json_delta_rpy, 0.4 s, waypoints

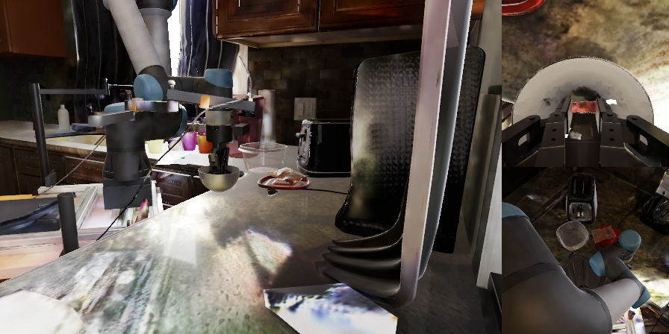R 264 -190 39, 0 0 -100, -46 -89 0, 25. Camera 85 -1141 294, 27 94 -22, 96 -27 1

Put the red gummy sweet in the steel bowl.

{"arm": {"position": {"x": 0.3, "y": 1.0, "z": -8.1}, "rotation": {"roll": 0.1, "pitch": 0.1, "yaw": 0.0}, "grip": 0.00}}
